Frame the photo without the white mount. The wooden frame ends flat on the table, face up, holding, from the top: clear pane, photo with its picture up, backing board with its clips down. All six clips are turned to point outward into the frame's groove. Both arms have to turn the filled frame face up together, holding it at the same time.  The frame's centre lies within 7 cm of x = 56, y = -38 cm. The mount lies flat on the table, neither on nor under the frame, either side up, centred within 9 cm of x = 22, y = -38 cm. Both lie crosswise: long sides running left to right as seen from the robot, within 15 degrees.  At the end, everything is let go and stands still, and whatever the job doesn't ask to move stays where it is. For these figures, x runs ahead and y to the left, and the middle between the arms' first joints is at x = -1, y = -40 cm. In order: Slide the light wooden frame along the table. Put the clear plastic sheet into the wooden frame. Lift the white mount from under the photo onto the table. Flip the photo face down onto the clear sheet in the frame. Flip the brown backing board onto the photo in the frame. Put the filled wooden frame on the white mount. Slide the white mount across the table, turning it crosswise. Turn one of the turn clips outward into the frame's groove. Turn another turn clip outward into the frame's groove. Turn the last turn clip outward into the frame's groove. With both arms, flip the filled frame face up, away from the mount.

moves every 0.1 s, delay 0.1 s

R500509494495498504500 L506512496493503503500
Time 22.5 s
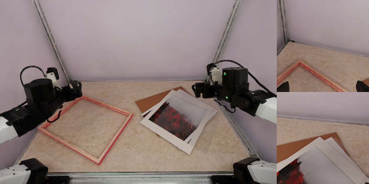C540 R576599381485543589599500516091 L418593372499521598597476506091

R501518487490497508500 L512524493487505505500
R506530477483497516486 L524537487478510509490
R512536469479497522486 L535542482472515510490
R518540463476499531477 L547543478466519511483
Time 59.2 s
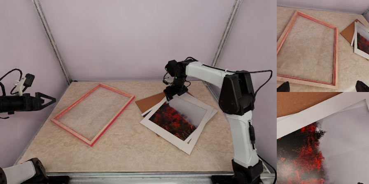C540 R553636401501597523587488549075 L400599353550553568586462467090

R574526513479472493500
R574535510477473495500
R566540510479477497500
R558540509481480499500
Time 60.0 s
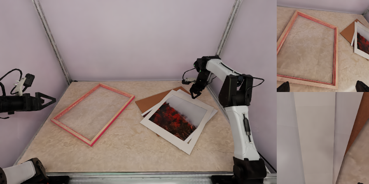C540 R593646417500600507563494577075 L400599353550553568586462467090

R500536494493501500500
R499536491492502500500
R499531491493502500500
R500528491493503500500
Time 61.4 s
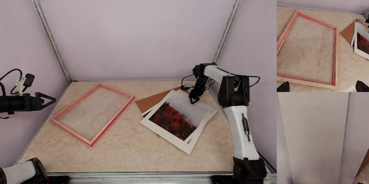C540 R593657417499600504562497579075 L400599353550553568586462467090

R500514491494502499500
R500510493495501500500
R500507494496500500500
R500506495497500500500
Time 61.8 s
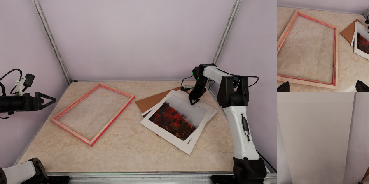C540 R593659416500600501563499577075 L400599353550553568586462467090

R500506496
R500506496
R500506496497499500461
R500506496497500500461
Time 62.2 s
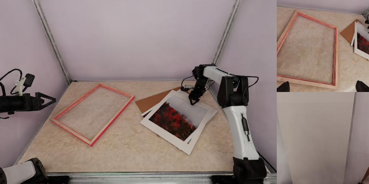C540 R593659416500600501563500577069 L400599353550553568586462467090

R500506497498499500473
R500506497498499500488
R500506497498499500488
R500506497498499500488
R500506497
R500506497
R500501497
R500496496497500500490
R500488494497500501490
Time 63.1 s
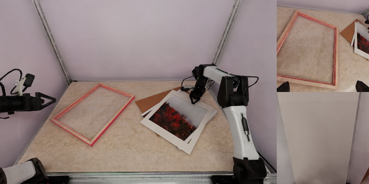C540 R593658416500600500563500577049 L400599353550553568586462467090

R500480491496500501490
R500471486496500502490
R500462484497500502490
R497458487
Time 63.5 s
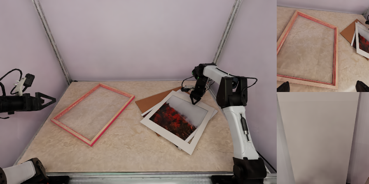C540 R593657412500600494563505577049 L400599353550553568586462467090

R494453492503500503490
R487452492506501503490
R481451489508501502490
R470453482510502502490
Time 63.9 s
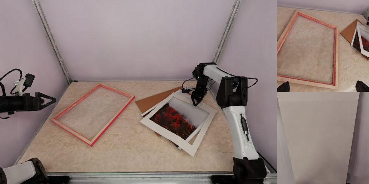C540 R593655407500599486564511576049 L400599353550553568586462467090

R462457477511502502490
R456463476513504503490
R453468477514505503490
R452472475514506503490
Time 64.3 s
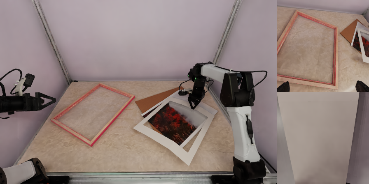C540 R581650392501599483564512576049 L400599353550553568586462467090

R450474475514507504490
R449474475514507504490
R449475474514508505490
R449476474513508505490
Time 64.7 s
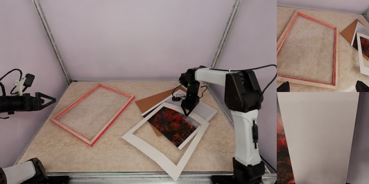C540 R568650379503599485566509574049 L400599353550553568586462467090

R449477472512508506490
R449477471512509506490
R448478469511509506490
R448478468511509507490
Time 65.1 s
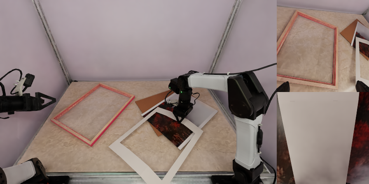C540 R554649365505599487569506572049 L400599353550553568586462467090

R447478468510509507490
R448479467509510508490
R447479467509510508490
R450486469508510508490
